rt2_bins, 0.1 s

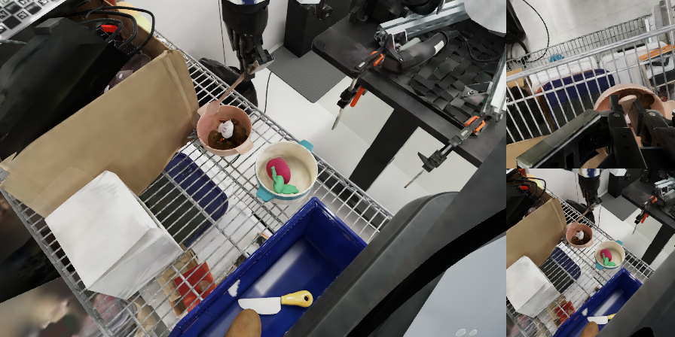R 610 -215 154, 0 0 -100, 21 98 0, 13. Camera 893 129 611, -30 -34 -89, -76 65 0

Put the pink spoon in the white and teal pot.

0 127 134 129 129 128 142 255
